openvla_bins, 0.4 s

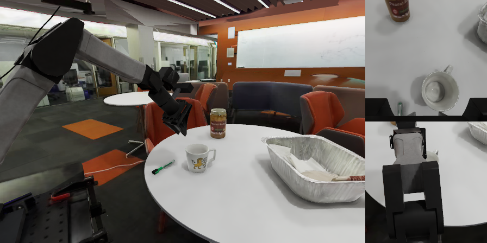R -7 43 702, 55 57 61, 67 13 -73, 36. Camera 419, -3 -95 -31

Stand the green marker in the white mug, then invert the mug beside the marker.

128 127 128 129 128 127 124
